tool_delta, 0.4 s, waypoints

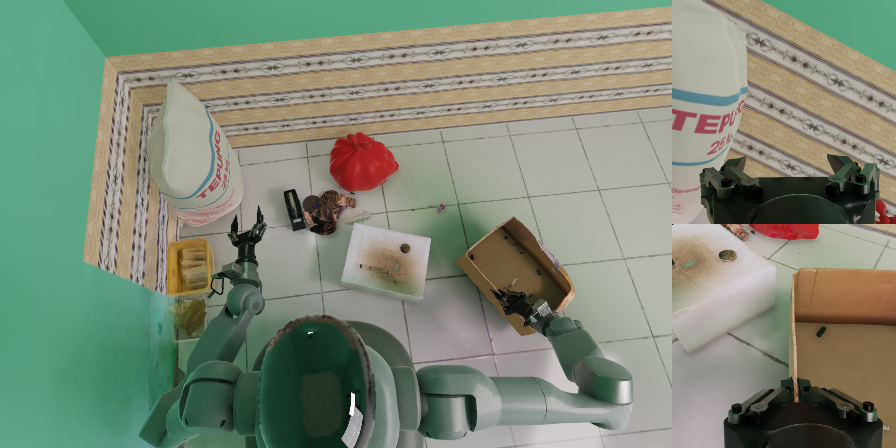R 533 1423 265, -39 73 57, 79 -5 61, 4. L -295 1200 475, -9 17 98, 88 -46 16, 89. Camera 1584, -1 94 34, 100 1 0

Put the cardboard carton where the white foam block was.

R571507422500500499496 L500500500500500500499
